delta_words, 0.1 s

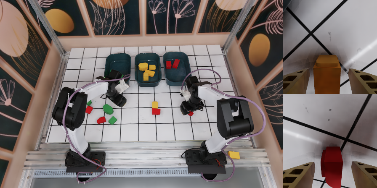R 252 930 418, 0 100 0, 93 1 37, 50. L -159 930 491, 14 98 15, 75 -1 -66, 53. Camera 956, -2 87 50, 100 2 0

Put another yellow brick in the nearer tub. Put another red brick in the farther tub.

R left 3 down 3 tipaway 0 close 43 L left 2 down 2 away 3 tipaway 1 close 43
